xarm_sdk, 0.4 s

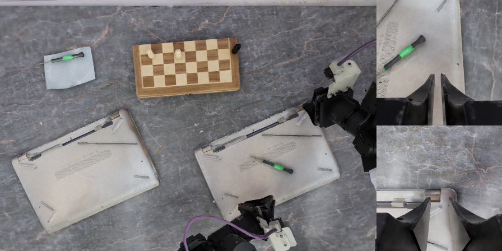R 492 -317 56, 50 27 -82, 36 -93 -9, 26. L 242 -208 77, 40 -85 -34, -90 -43 0, 8. Camera 457 5 739, -3 0 -100, 0 -100 0
right.set_servo_cartesian([492.3, -317.2, 55.6, -174.1, -34.3, 18.0])
right.set_gripper_position(243)
left.set_servo_cartesian([241.9, -208.3, 76.9, 179.8, -70.3, -64.6])
left.set_gripper_position(74)

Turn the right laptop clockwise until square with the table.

right.set_gripper_position(602)
left.set_servo_cartesian([242.7, -208.8, 75.7, 179.9, -70.0, -64.7])
left.set_gripper_position(70)
